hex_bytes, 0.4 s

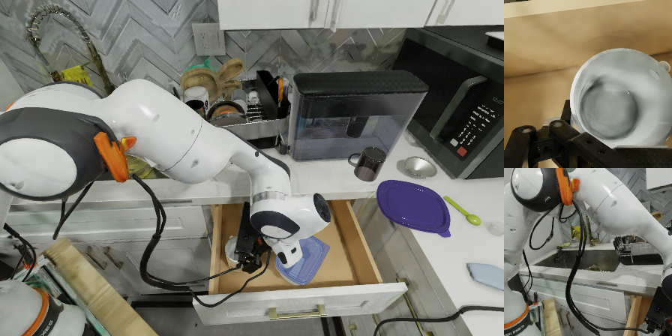R -33 713 348, -56 82 8, 13 -1 99, 88. Camera 566, 0 70 71, 100 0 0

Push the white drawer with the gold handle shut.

81D6DD4C37B17E2770000
